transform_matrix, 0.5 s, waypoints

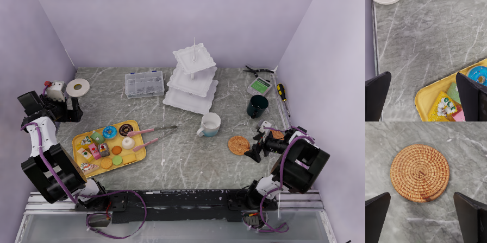R 231 -328 51, 49 69 -53, 82 -58 -1, 90. L 340 453 157, 80 -8 -59, -10 -100 1, 90. Camera -183 4 944, 52 -3 -86, -1 -100 2
right matrix: 0.309 0.818 0.485 0.231 0.432 -0.575 0.694 -0.328 0.847 -0.005 -0.531 0.051; gripper: 0.090
left matrix: 0.590 -0.099 0.801 0.340 -0.054 -0.995 -0.084 0.453 0.805 0.006 -0.593 0.157; gripper: 0.090

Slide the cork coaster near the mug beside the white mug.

right matrix: 0.249 0.879 0.406 0.230 0.431 -0.477 0.767 -0.323 0.867 -0.016 -0.497 0.057
left matrix: 0.583 -0.107 0.805 0.342 -0.056 -0.994 -0.092 0.454 0.810 0.008 -0.586 0.160
